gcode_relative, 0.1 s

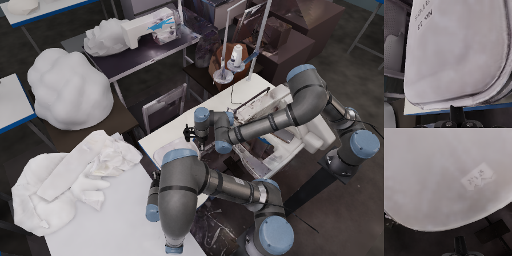R 559 178 61, -5 0 -100, 81 -58 -4, 0. L 595 456 43, 71 -49 -50, -56 2 -83, 3. Camera 66 626 1201, 46 -35 -81, -62 -79 -1

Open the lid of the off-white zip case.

T1 G91 G1 X0.2 Y1.0 Z0.0
T2 G91 G1 X-0.3 Y-1.0 Z0.0 A0.0 B0.0 C0.0 S2.2
